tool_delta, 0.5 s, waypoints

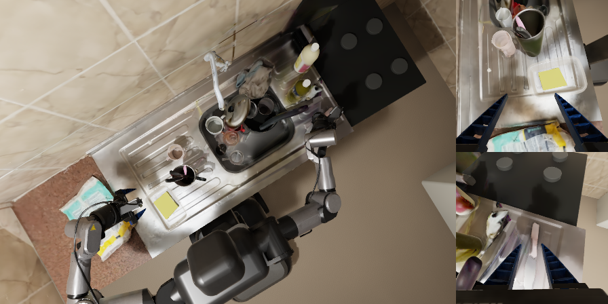R 485 1349 229, 38 79 49, 79 0 -61, 41. L -397 1216 -165, 43 86 27, 44 7 -90, 95. Camera 1423, 0 100 4, 100 0 0

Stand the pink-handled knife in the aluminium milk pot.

R509502513494499508501 L497482482509508471501
